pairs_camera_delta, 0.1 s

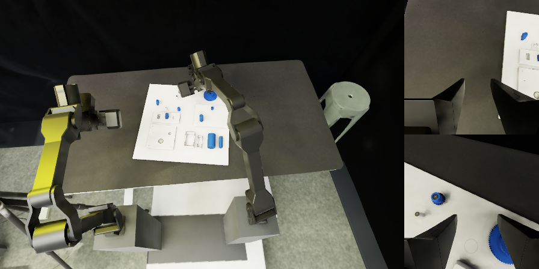R -21 -212 1016, -21 -8 98, 93 -33 17, 49. L -356 -51 801, -4 -12 99, 100 -8 3, 32. Camera 865, 0 -47 -88

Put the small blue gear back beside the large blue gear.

R: position x=-14 y=-3 z=+0 rotation rx=+0.1 ry=-0.5 rz=-0.8 grip=-1 | L: position x=+0 y=+0 z=+0 grip=-1
